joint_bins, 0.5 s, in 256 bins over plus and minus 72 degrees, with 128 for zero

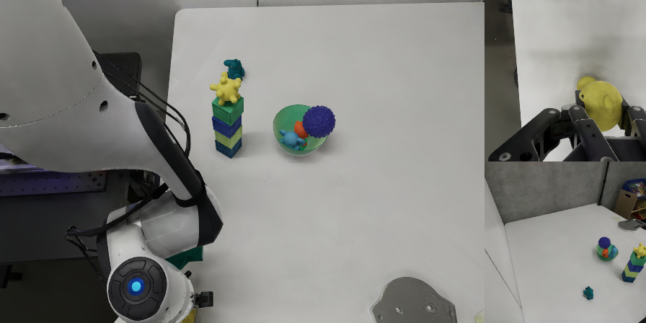R joints -34 44 -13 -122 30 162 20, 338 -417 51, 0 0 -100, 100 -2 0, 34. Camera 461 -462 789, 3 46 -89, 100 -6 0

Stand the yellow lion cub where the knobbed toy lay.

140 119 124 128 121 119 129 1
